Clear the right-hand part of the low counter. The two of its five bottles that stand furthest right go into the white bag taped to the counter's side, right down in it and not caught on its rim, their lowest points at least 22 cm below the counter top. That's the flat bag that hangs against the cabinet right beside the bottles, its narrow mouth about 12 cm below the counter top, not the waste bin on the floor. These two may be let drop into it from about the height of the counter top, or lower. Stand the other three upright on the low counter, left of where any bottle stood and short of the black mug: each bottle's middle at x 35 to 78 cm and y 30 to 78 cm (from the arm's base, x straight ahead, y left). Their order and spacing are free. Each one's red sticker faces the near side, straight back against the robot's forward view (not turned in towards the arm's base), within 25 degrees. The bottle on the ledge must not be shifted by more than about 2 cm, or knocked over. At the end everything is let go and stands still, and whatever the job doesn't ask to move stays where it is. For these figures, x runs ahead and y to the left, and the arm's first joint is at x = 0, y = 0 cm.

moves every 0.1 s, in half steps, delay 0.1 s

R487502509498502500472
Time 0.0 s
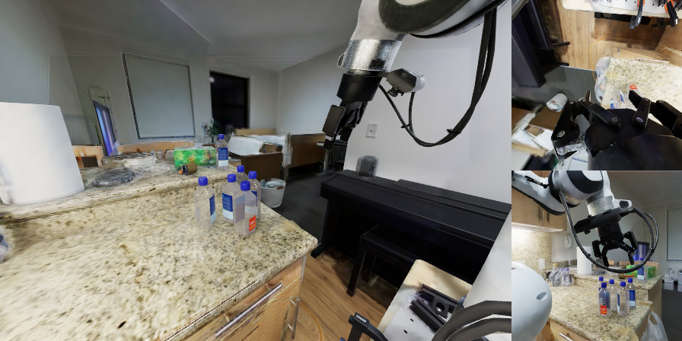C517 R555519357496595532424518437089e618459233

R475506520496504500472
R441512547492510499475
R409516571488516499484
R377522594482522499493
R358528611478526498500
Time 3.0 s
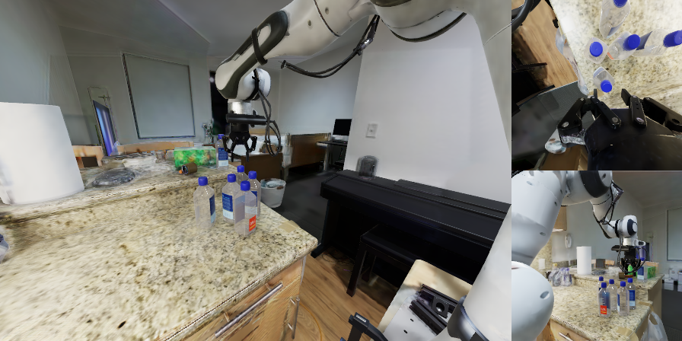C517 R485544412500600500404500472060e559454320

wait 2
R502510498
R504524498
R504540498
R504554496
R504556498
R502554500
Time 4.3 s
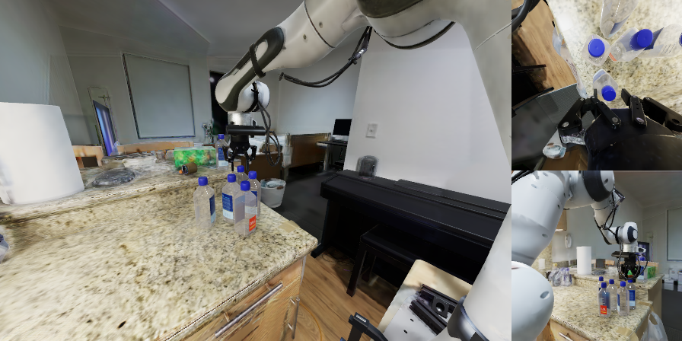C517 R485553411501600498404500472060e558456322

R504504500
R506500498
R508498495
R508494495
R506494498
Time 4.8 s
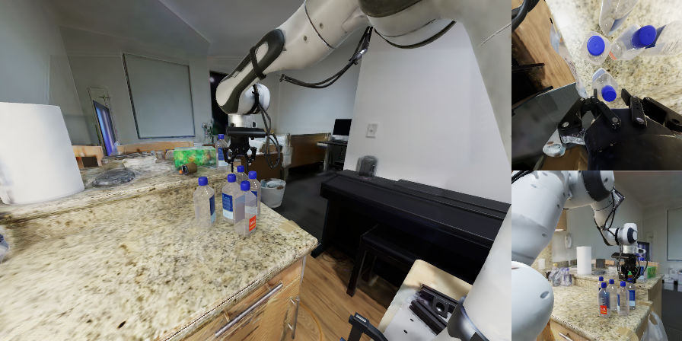C517 R485554412500600500404500472060e558455322

R504494498
hold
hold
hold
hold
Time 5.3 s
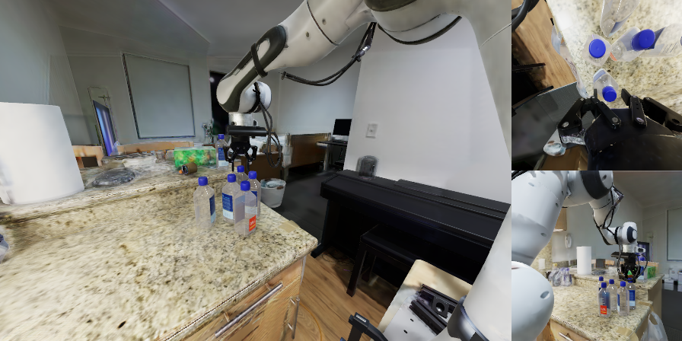C517 R485553411500600500404500472060e559454321

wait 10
R498502502500500500460
R498502502500500500460
R498502502500500500460
R498502502500500500460
R498502502500500500461
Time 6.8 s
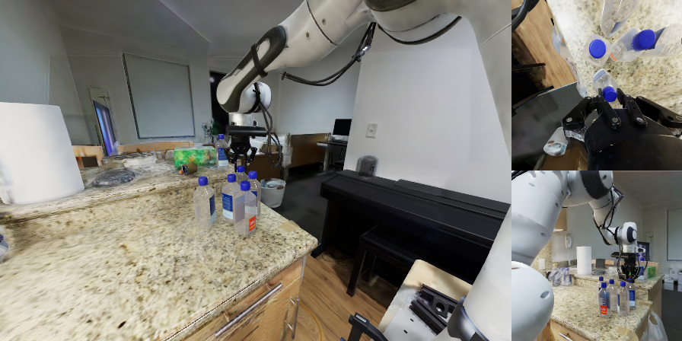C517 R486553411500600500404500472035e559454321

R498500502500500500469
R498500502500500500469
R498500502500500500469
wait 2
R500484502
R500466502
R513450513
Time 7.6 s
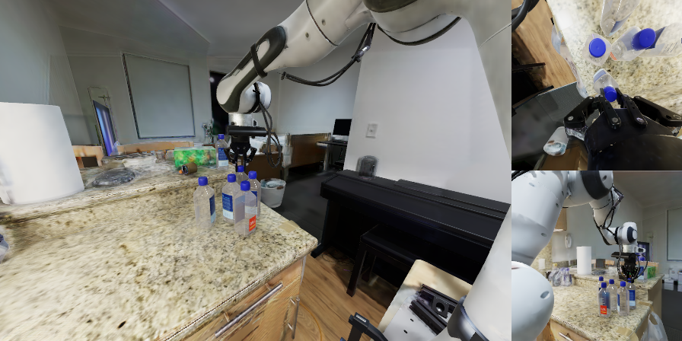C517 R485553412500600500404500472031e559455321

R526438520
R563448535498516498490
R596462549496528498490
R632478550496542500490
R656484542494552500490
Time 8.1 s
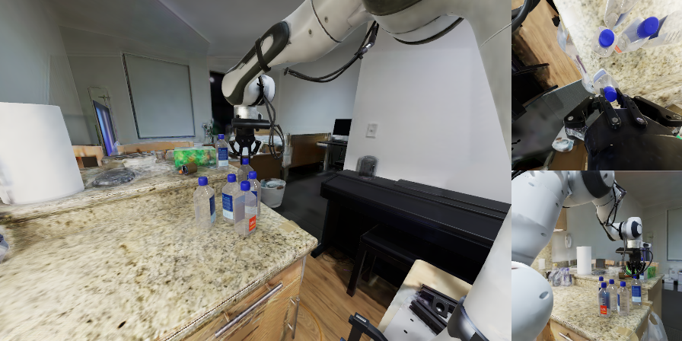C517 R493547420501600502402501480031e560454322

R640496523494556502490
R619504503494558504490
R573518484494546506490
R538530475496534506490
R514524473498520506490
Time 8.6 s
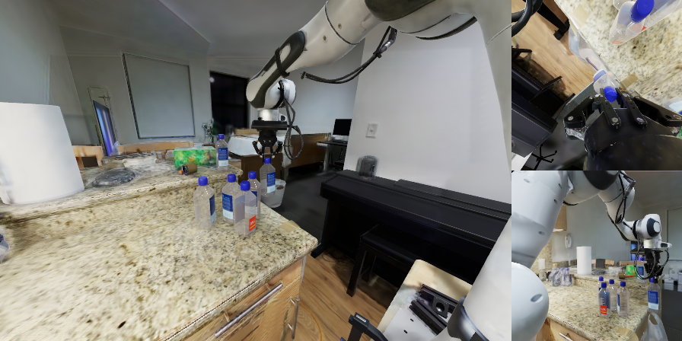C517 R515549429503600501401503512031e565453323

R504512474498512506490
R500498476498506506490
R500492478498504506490
R500490480498502506490
R500490480498502506490
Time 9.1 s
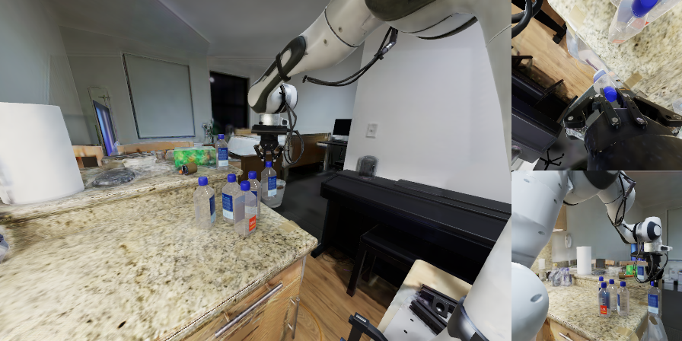C517 R516552428503600500402503518031e566453323

R501490482498502506490
R503492486
R503494490
R504498496
hold
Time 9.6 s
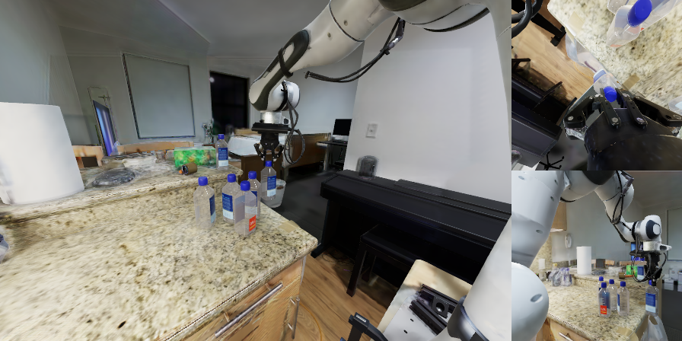C517 R516551425500600500402500520031e567451321

R500504504
R500504506
R498502504
R496502504
R496502504
